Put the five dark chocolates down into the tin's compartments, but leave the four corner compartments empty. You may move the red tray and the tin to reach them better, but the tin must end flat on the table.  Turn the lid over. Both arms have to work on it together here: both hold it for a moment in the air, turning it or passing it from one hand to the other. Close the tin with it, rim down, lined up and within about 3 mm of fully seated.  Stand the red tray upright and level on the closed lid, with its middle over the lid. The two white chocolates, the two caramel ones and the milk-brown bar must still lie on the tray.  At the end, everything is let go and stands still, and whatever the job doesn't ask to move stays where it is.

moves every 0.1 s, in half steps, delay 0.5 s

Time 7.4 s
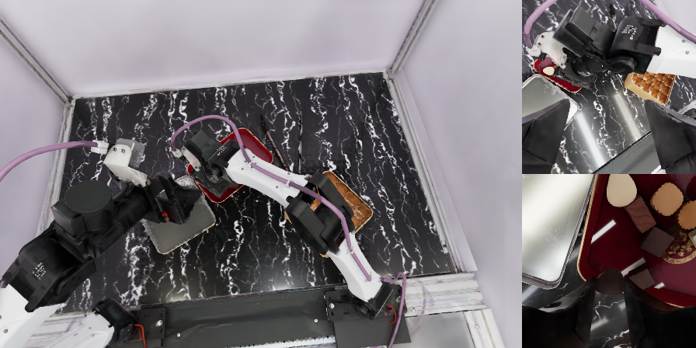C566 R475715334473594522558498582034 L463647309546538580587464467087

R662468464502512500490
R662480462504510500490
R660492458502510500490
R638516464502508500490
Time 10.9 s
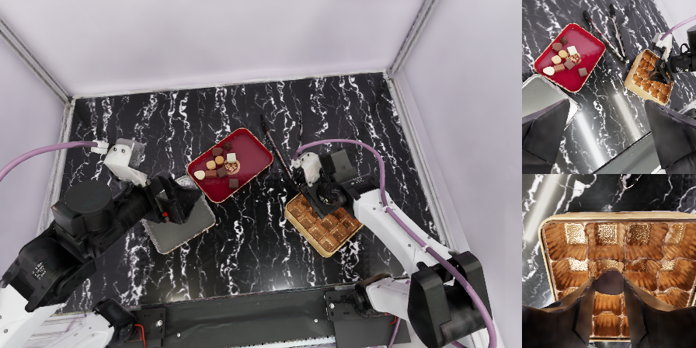C566 R540714320478592532578497562034 L463647309546538580587464467087

R496506498
R496504498
hold
hold
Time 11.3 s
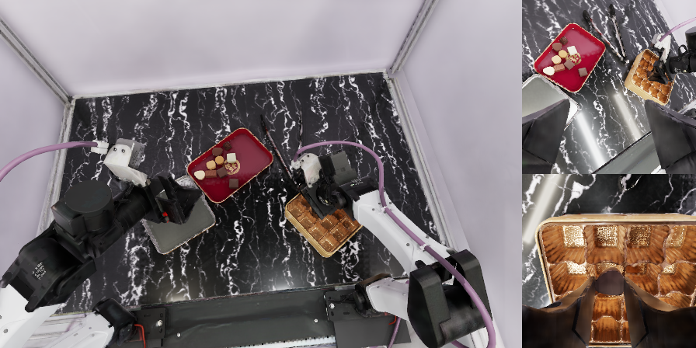C566 R539714321478592533578497562034 L463647309546538580587464467087

hold
hold
R502500502498502500514
R502500502498500500511
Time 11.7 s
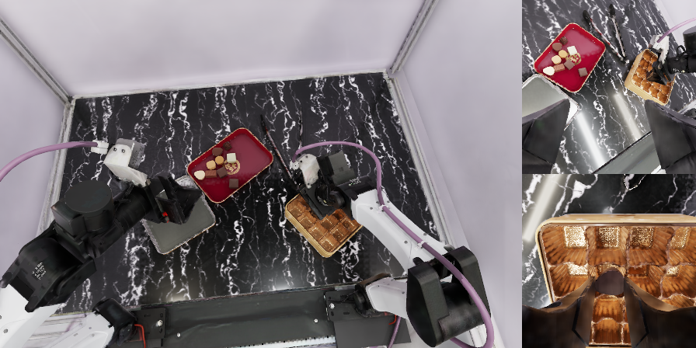C566 R539715321478592532578497563034 L463647309546538580587464467087

R502498502500500500510
R502496504
R502494504
R502494504
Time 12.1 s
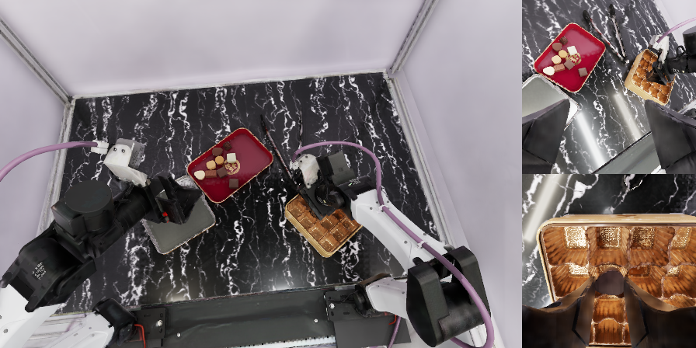C566 R539715321478592531578497563034 L463647309546538580587464467087

R502472498498502500500
R505448494496502498500
R484428505498512500500
R465418515500524500500
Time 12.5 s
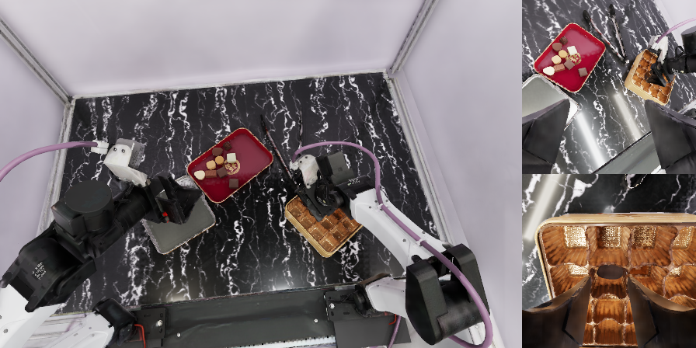C566 R539716321478593531578498563044 L463647309546538580587464467087

R425432525498534500500
R392450534496540500500
R372478543492542497500
R365496546490544495500
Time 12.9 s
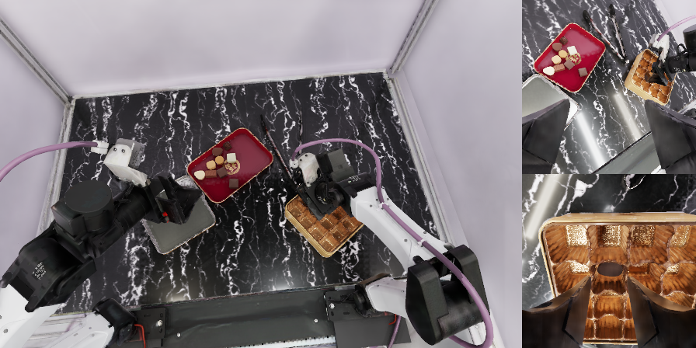C566 R538711322479593531579498562044 L463647309546538580587464467087

R367506550495544493500
R367510554497544494500
R369522554499542494500
R371532555499540494500
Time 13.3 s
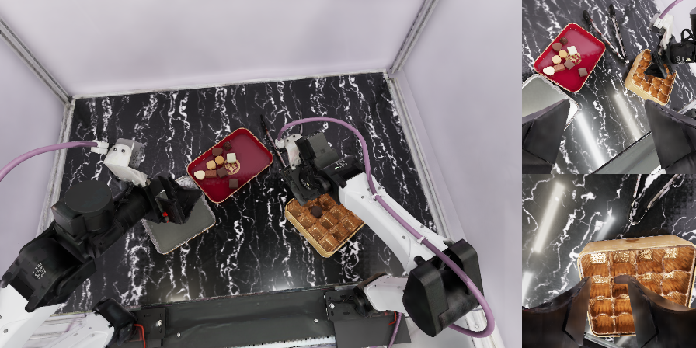C566 R521700328480592535585499553044 L463647309546538580587464467087

R387550548499536494500
R402562539501532492500
R446564521499524492500
R477560508499518492500
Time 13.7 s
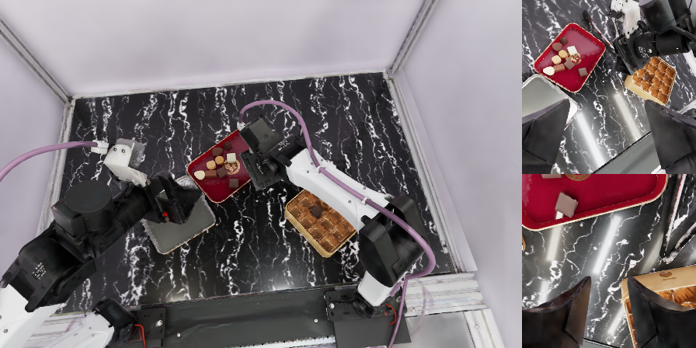C566 R496701337486593535592499539044 L463647309546538580587464467087

R502536500501512492500
R508514505505510494500
R506508505504506496500
R506508503502504496500
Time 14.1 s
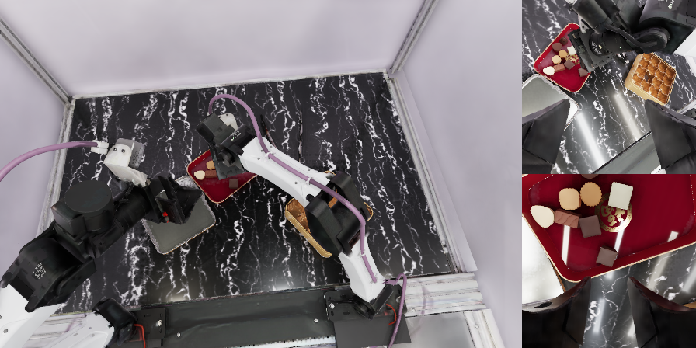C566 R477710345491593536596498527044 L463647309546538580587464467087

R504510500502504496500
R506510501502504496500
R504510500
R504510498
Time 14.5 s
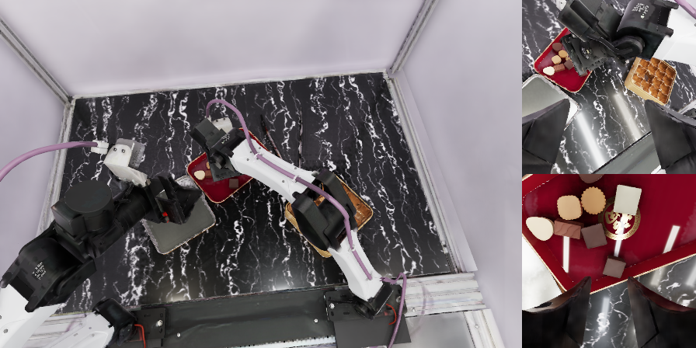C566 R476714345494593536597497523044 L463647309546538580587464467087

R502508496
R502508496
R502506496
R502506498
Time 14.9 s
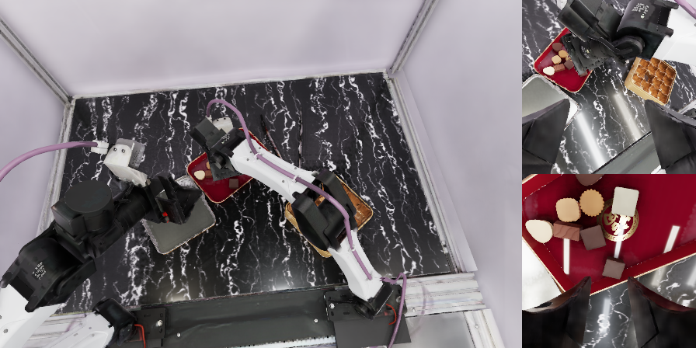C566 R477714345495593537598497522044 L463647309546538580587464467087

R502504498
hold
hold
hold
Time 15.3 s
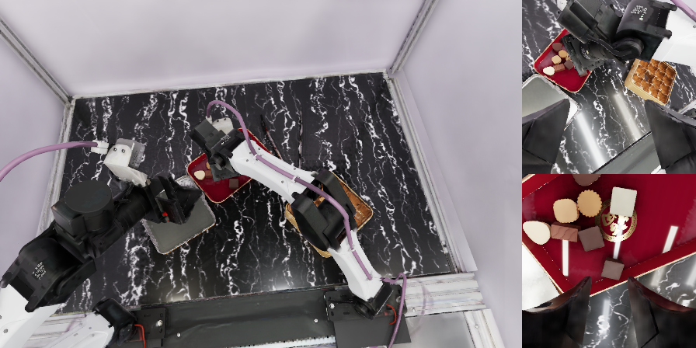C566 R477714345496593537598496521044 L463647309546538580587464467087

R502514500
R502528502
R502526500
R500516504
R495510508
R493514509
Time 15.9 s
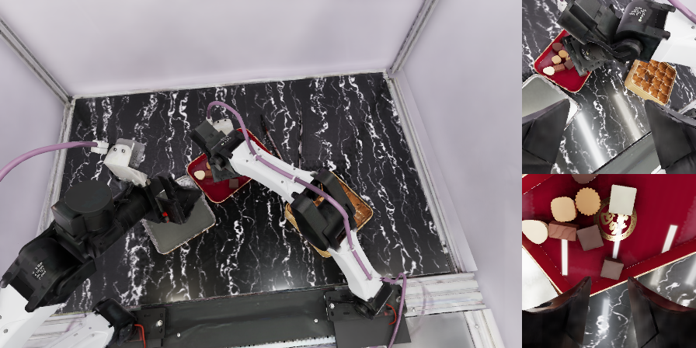C566 R477715345496593537598495521044 L463647309546538580587464467087

R495522506
R500530504
R502530502
R502528502
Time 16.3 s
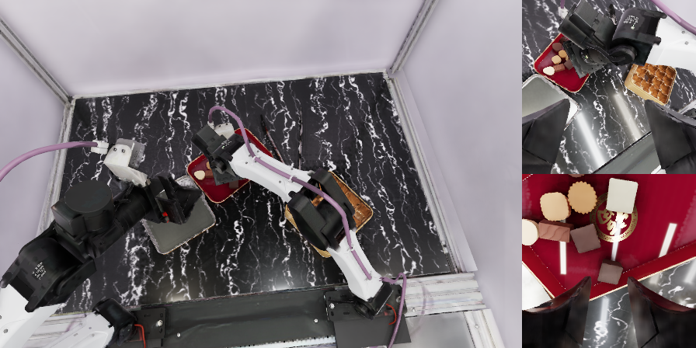C566 R478719344497593536598495521044 L463647309546538580587464467087

R500516504
R498506504
R495498506
R497496506
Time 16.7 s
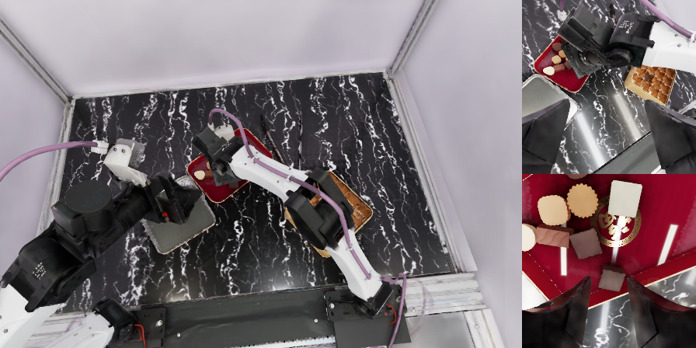C566 R477723344497593536598495521044 L463647309546538580587464467087

R500496504
R500496504
hold
hold
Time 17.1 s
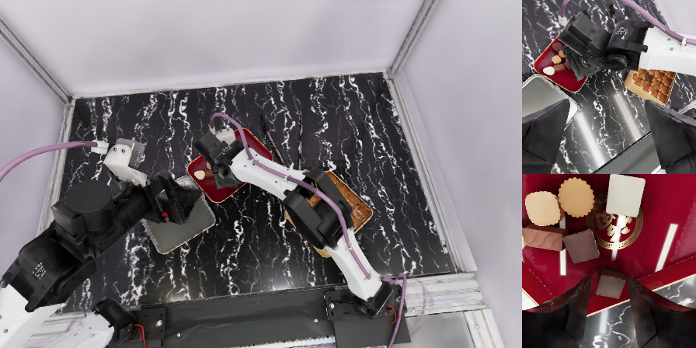C566 R478726344497593536598495521044 L463647309546538580587464467087

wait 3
R500498502500500500470
R500498500500500500470
R498498500500500500478
R498498500500500500486
R500498500500500500486
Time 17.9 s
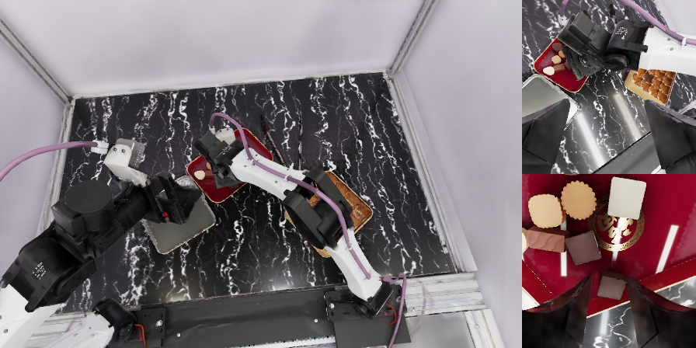C566 R477725344497593537598495521044 L463647309546538580587464467087

R500498500500500500486
R502476500
R502454496
R519428494500490500490
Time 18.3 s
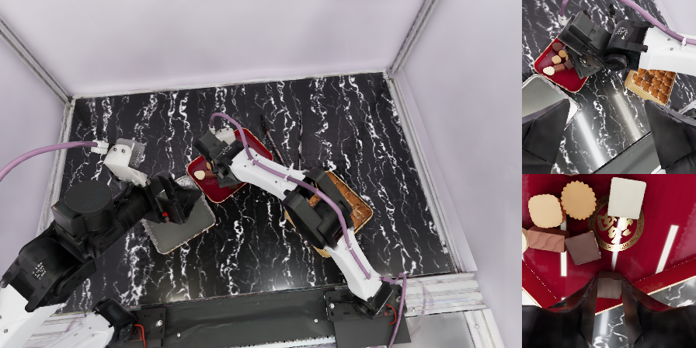C566 R477725344497593537598495521029 L463647309546538580587464467087

R533404491500482500490
R570388482502474502490
R603376475504468504490
R634388466504464504490
R640406462502462504490
R638432460502458504490
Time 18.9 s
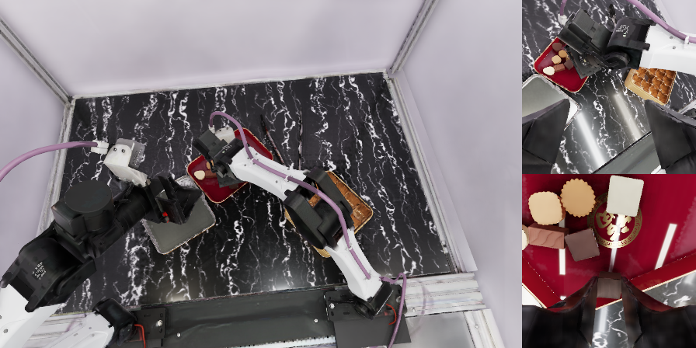C566 R479723344498593535597493524029 L463647309546538580587464467087

R632450458502456504490
R633464456502454504490
R630466458501454506490
R630476460503456506490
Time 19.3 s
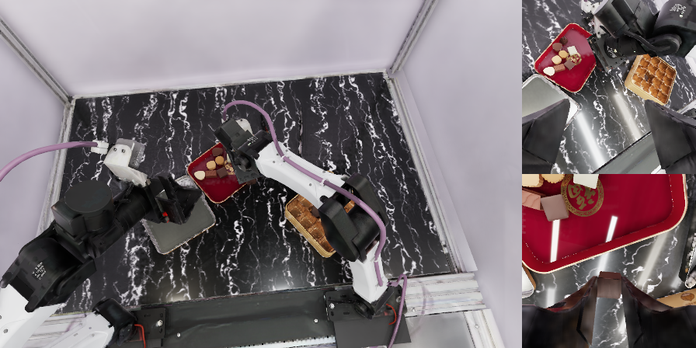C566 R498706341492593536593494535029 L463647309546538580587464467087

R630488458503460506490
R610514460501468506490
R586530464499474506490
R543544470497478506490
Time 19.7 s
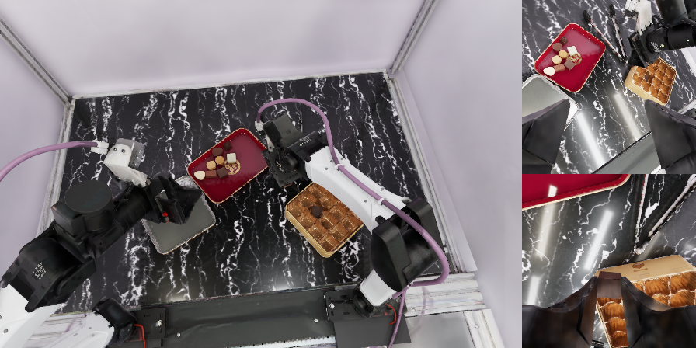C566 R522700336487593534587494548029 L463647309546538580587464467087

R512548477497480506490
R493528489501484508490
R488510501505488509490
R488500505505492509490
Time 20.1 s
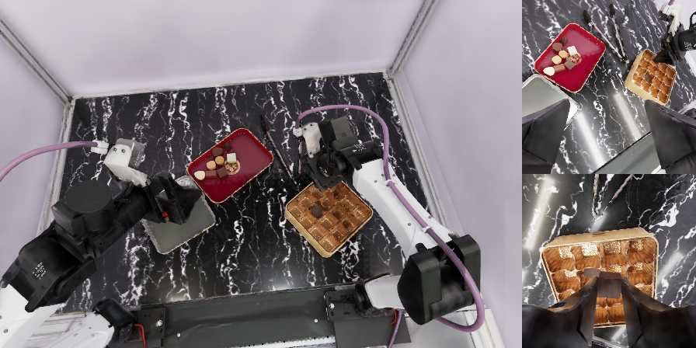C566 R544700332484593534583495555029 L463647309546538580587464467087

R486500501505494509490
R488500497503494508490
R488500495501496506490
R490498495501496506490
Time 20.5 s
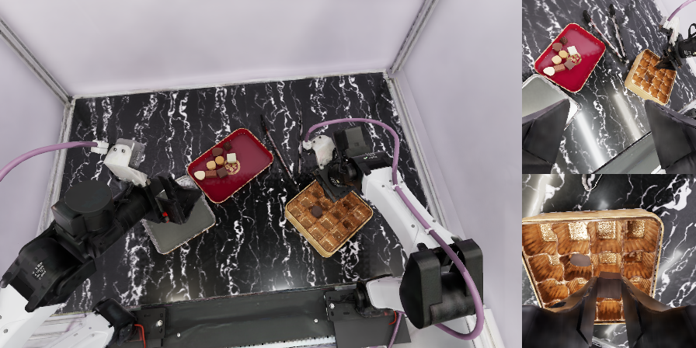C566 R547706329482594530579496561029 L463647309546538580587464467087

R494496499
R496496500
hold
hold
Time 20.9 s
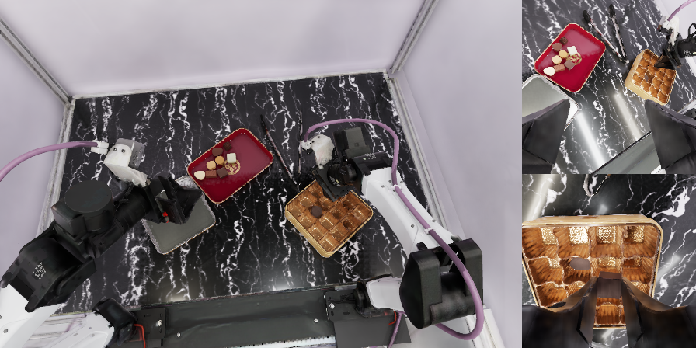C566 R546707329480593530578497562029 L463647309546538580587464467087

hold
hold
R504514500502502498490
R506526503504502496490
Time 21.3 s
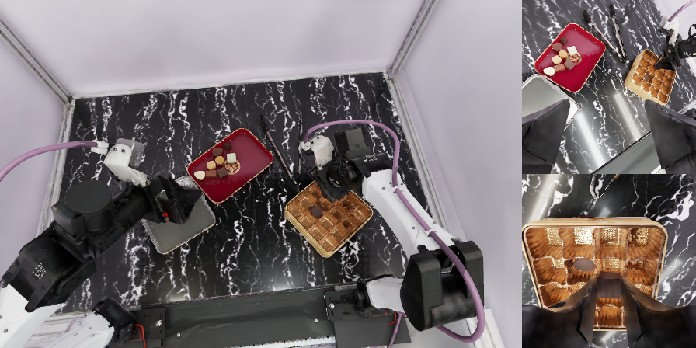C566 R545706329477592531578498563029 L463647309546538580587464467087

R506536503504502496490
R505536507504502496490
R505532509504504496490
R505532507503504494490
R507524507501504494490
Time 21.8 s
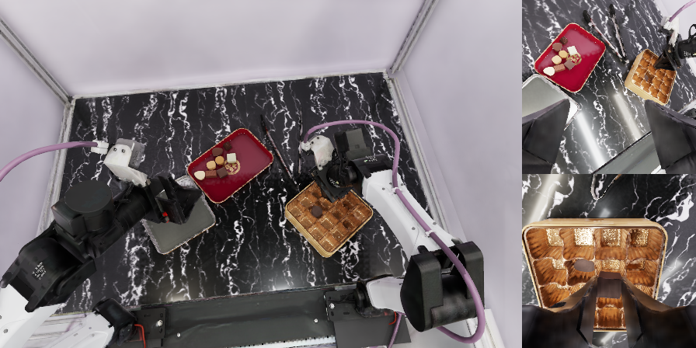C566 R545708329477592531578498563029 L463647309546538580587464467087

R507518507499504494490
R505512507
R506512505498504496490
R506510505
